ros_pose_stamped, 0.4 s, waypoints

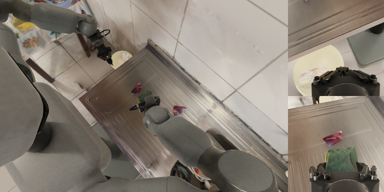R 359 -12 35, 23 45 -86, 94 -33 8, 77. L 377 322 -47, 3 -44 -90, -93 30 -19, 4. Camera 160 -210 949, 21 24 -95, 74 -67 0
right_pose: {position: {x: 0.3590, y: -0.0122, z: 0.0350}, orientation: {x: -0.780, y: -0.568, z: -0.236, w: 0.118}}
right_gripper: {position: 0.0768}
left_pose: {position: {x: 0.3772, y: 0.3222, z: -0.0466}, orientation: {x: 0.556, y: -0.799, z: 0.197, w: 0.116}}
left_gripper: {position: 0.0036}

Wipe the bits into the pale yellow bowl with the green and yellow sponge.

right_pose: {position: {x: 0.3602, y: 0.0108, z: 0.0281}, orientation: {x: -0.778, y: -0.570, z: -0.234, w: 0.119}}
right_gripper: {position: 0.0599}
left_pose: {position: {x: 0.3624, y: 0.3214, z: -0.0471}, orientation: {x: 0.557, y: -0.798, z: 0.198, w: 0.115}}
left_gripper: {position: 0.0000}
